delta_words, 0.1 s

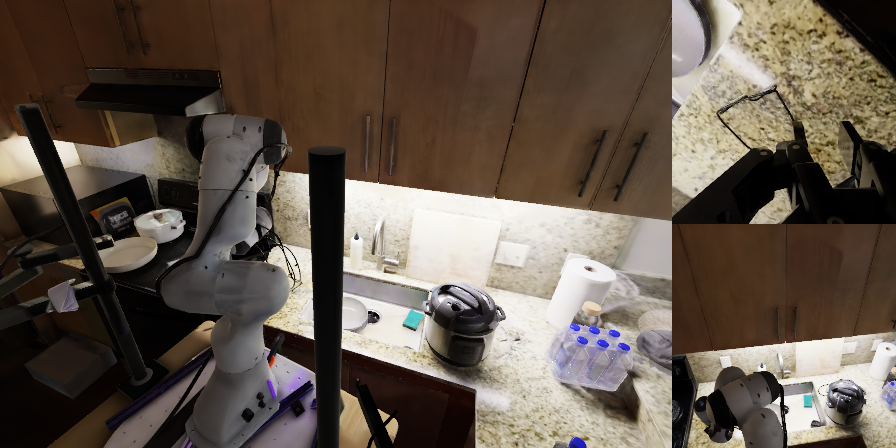R -315 762 1040, 10 97 22, -94 17 -30, 30. Camera 1182, 0 48 88, 100 0 0

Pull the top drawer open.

R left 25 down 35 near 1 ccw 9 tipright 3 open 1
